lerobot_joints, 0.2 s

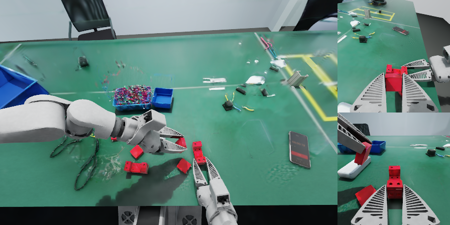R joints -131 -42 2 -142 40 -25 -23, 436 -215 29, 85 14 -50, 17 -99 0, 41. L joints -5 43 105 -106 -80 29 -16, 483 -129 129, 8 -73 -68, -97 -21 11, 45. Camera 305 -114 630, 53 6 -85, 5 -100 -5
{"right_j1.pos": -131.2, "right_j2.pos": -42.0, "right_j3.pos": 1.8, "right_j4.pos": -141.6, "right_j5.pos": 39.8, "right_j6.pos": -25.2, "right_j7.pos": -23.1, "right_grip.pos": 34, "left_j1.pos": -5.4, "left_j2.pos": 42.7, "left_j3.pos": 104.8, "left_j4.pos": -106.5, "left_j5.pos": -80.2, "left_j6.pos": 28.9, "left_j7.pos": -16.3, "left_grip.pos": 38}

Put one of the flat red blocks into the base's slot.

{"right_j1.pos": -131.2, "right_j2.pos": -42.0, "right_j3.pos": 1.8, "right_j4.pos": -141.6, "right_j5.pos": 39.8, "right_j6.pos": -25.2, "right_j7.pos": -23.1, "right_grip.pos": 25, "left_j1.pos": 1.6, "left_j2.pos": 42.5, "left_j3.pos": 102.8, "left_j4.pos": -104.6, "left_j5.pos": -78.6, "left_j6.pos": 21.3, "left_j7.pos": -16.1, "left_grip.pos": 29}
